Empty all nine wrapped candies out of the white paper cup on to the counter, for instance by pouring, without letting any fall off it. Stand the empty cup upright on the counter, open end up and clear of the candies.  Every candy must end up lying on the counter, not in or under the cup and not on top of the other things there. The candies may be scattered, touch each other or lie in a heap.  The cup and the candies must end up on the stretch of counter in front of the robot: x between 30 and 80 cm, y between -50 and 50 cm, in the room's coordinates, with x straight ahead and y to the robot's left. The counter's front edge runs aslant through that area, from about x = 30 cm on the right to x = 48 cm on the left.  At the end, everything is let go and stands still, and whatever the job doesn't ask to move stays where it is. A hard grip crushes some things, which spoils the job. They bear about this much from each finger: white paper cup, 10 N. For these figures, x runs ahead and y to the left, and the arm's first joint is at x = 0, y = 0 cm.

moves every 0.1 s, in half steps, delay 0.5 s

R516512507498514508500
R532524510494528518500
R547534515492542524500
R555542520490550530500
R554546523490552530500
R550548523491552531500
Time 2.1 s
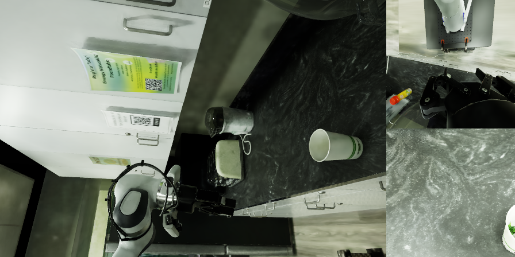C508 R329560288525594479403525498088e346471191

R545546524490552530500
R543546523490552530500
R543544523490552530500
R544544525490552530500
R545542526490552530500
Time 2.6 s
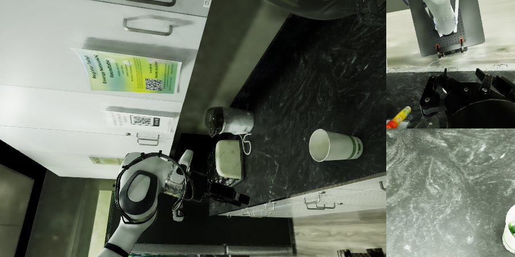C508 R338565290505595470403512520088e347470196

R546542528492552529500
R546542532492552529500
R547540534490550530500
R547540534490550530500
R548542536490550530500
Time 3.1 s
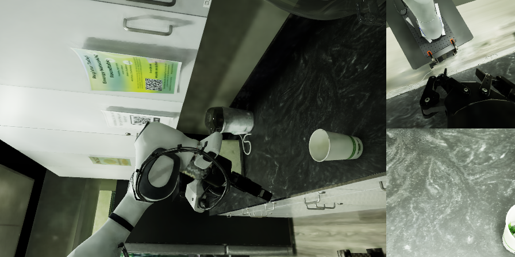C508 R348573293478591466413497549088e350469205

R549544538491548531500
R549544538493548530500
R549546538493548530500
R549546538493548530500
R548548536491548531500
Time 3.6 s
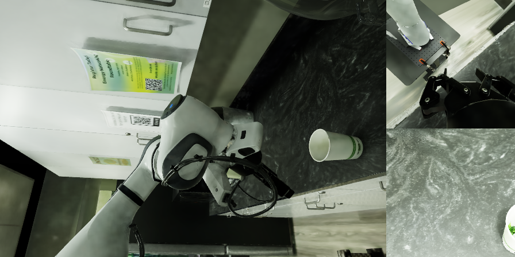C508 R357581297452583472434487574088e355469216

R550548535491548531500
R547548534491546531500
R546546532491546531500
R542546533492546533500
R542548533492546533500
